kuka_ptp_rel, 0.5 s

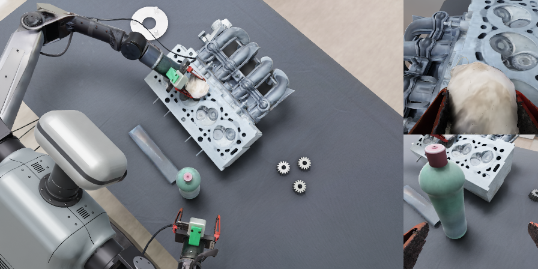R joints -24 84 -11 -135 -50 88, 222 -245 200, 77 47 -44, 53 -85 0, 94. L joints -24 143 -81 -9 20 59, 511 38 166, 26 -85 -45, -90 -4 -44, 55. Camera 153 -307 1424, 20 18 -96, 69 -73 1

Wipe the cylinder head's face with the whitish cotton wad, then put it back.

R: GRIP(95.2)
L: PTP_REL {A1 -0.09, A2 -3.10, A3 -0.79, A4 -9.62, A5 0.96, A6 10.30}
L: GRIP(14.2)
